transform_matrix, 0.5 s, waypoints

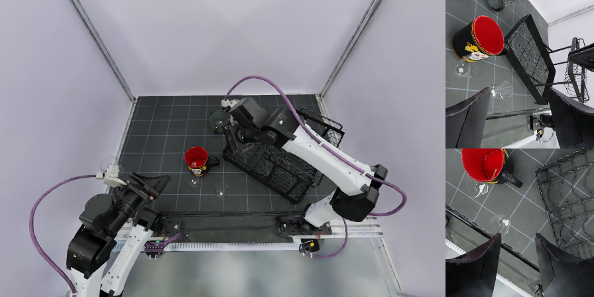R 230 -18 279, 44 42 -80, 53 -84 -15, 40. L 110 226 268, 89 -38 -26, -1 -60 80, 68. Camera -111 15 856, 50 1 -87, -1 -100 -2
right matrix: 0.728 0.530 0.436 0.230 0.358 -0.835 0.417 -0.018 0.585 -0.147 -0.797 0.279; gripper: 0.040
left matrix: 0.460 -0.014 0.888 0.110 0.709 -0.596 -0.377 0.226 0.535 0.803 -0.264 0.268; gripper: 0.068

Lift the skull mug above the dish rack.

right matrix: 0.585 0.665 0.464 0.239 0.509 -0.746 0.429 0.168 0.632 -0.014 -0.775 0.175
left matrix: 0.450 -0.024 0.892 0.110 0.715 -0.590 -0.377 0.225 0.535 0.807 -0.248 0.272
